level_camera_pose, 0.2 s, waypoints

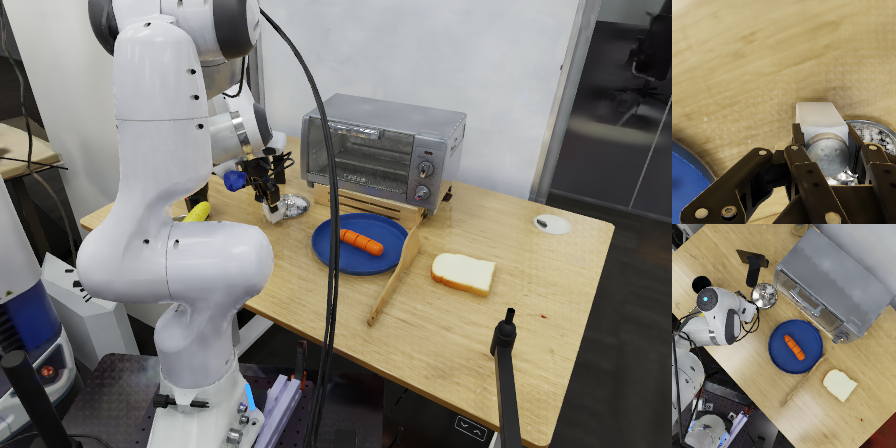R -172 679 1097, 17 98 13, -58 -1 82, 34. Camera 736, 0 56 83, 100 0 0
R457670524517598513442499582034

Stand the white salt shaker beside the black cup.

R448664525517598512442500582000
